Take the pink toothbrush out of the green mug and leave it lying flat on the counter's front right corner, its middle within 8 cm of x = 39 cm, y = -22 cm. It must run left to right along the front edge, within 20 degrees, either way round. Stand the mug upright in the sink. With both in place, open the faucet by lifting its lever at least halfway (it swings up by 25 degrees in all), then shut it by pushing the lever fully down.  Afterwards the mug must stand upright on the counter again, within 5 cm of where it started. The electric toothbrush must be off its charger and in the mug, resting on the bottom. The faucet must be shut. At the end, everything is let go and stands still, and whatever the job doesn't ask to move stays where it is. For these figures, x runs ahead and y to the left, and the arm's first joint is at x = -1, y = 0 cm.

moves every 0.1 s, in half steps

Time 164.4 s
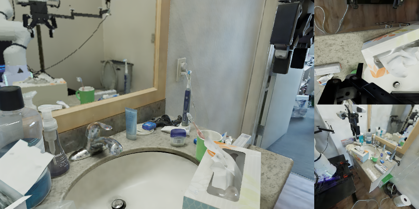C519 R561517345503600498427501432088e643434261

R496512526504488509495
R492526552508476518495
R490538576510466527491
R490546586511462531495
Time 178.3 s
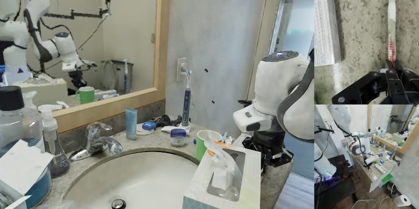C519 R585595385519596520572500431007e589441310

hold
hold
R500498498500502500523
R500498498500502500523
R500498498500502500522
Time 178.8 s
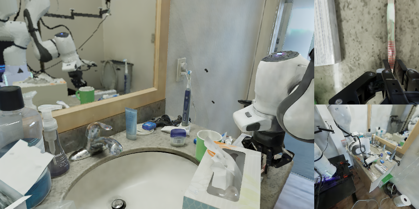C519 R585595385519596520572500431021e589441310

R500498498500500500514
R500498498500500500505
hold
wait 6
R490456489501516506500
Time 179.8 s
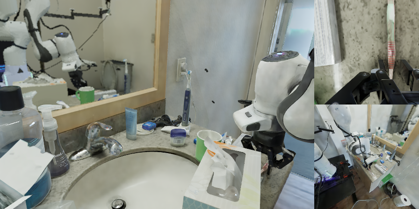C519 R585595385519596520572500431030e589441310

R480412479501530513500
R469392476500542518500
R458388471498546524500
R455404473497550528500
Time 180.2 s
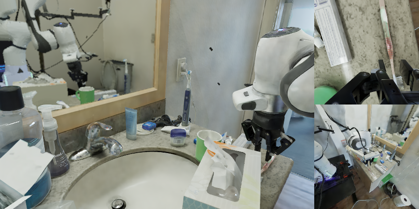C519 R582583385518596519560505420030e599434303

R458418480497550528500
R459430490498550526500
R459438498500550525500
R457444506501552523500
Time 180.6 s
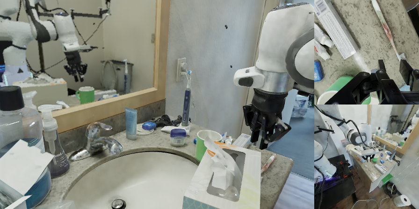C519 R575572383508599515533512406030e616430300

R456448510501552523500
R452452511499552520500
R448454510499552520500
R446458510499552520500
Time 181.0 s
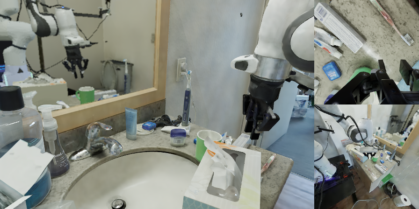C519 R569566384500599514507514401030e621430299

R446462510499552520500
R446468510499552520500
R446470510499552520500
R444474511501552521500
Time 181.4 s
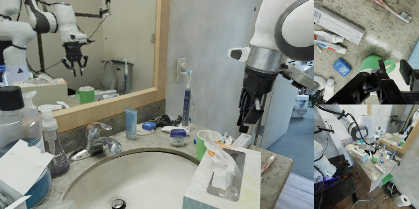C519 R563562385494599514483513402030e622430298

R439478514503552521500
R437482514503552521506
R437488516503552521506
R441492517504550519506
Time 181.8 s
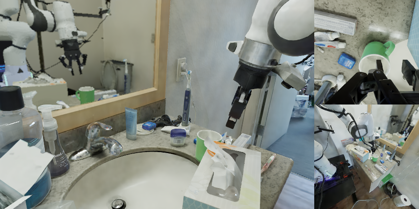C519 R554559385486598517454509411036e621430298

R446498518505544515500
R453502517503538513500
R467504517502526507500
R471504518503522505500
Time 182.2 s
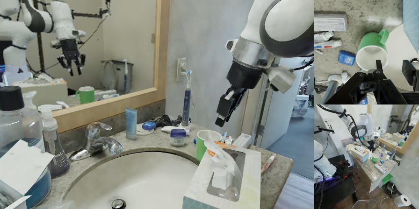C519 R548558385482597519439505421037e618430298

R473502518505520505500
R471502518505520505500
R472502516505520505500
R472504516503520505500
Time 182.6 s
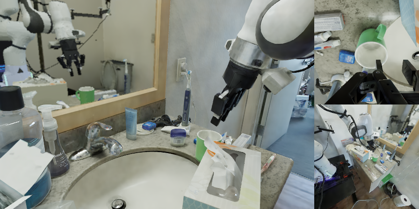C519 R546558386481596521432503426037e616430298

R472504514503518505500
R478504515503512503500
R484504515504508501500
R488504514504506501500
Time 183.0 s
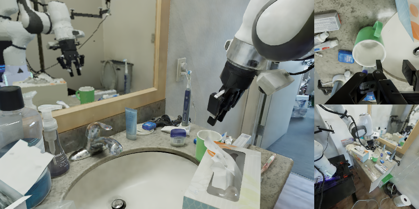C519 R544558386480595522429501430037e614430298

R488502514
R488502514
R491502512
R491504510
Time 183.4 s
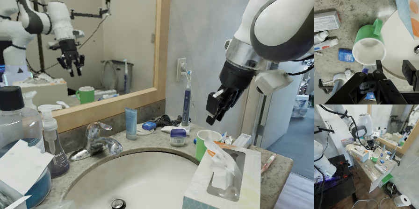C519 R543558387480595523428501431037e613430298

R496504509
R499502506
R501500504
hold
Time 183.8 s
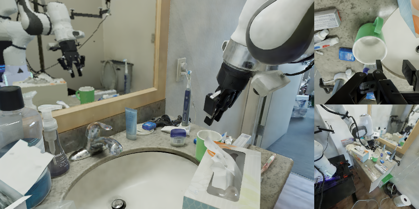C519 R542559388481595524427503431037e611431298

hold
hold
hold
hold
hold
